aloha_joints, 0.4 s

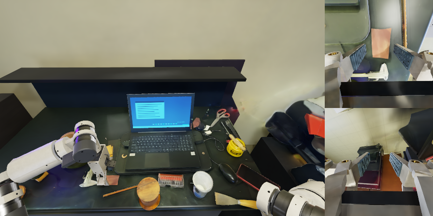R joints 162 -88 17 121 100 -136 -130, 213 -357 90, -20 -45 -87, 97 -24 -9, 44. L joints -143 -89 154 -87 -38 103 23, 488 237 33, 0 -1 -100, -100 1 0, 59. Base. Camera 168 -1 676, 79 -2 -61, -2 -100 0
[-2.495, -1.560, 2.680, -1.513, -0.669, 1.806, 0.406, 0.78, 2.827, -1.532, 0.299, 2.118, 1.741, -2.373, -2.263, 0.58, 0.000, 0.000, 0.000]

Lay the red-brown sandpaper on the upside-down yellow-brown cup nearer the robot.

[-2.452, -1.598, 2.617, -1.509, -0.598, 1.849, 0.450, 0.76, 2.827, -1.532, 0.299, 2.118, 1.741, -2.373, -2.263, 0.58, 0.000, 0.000, 0.000]
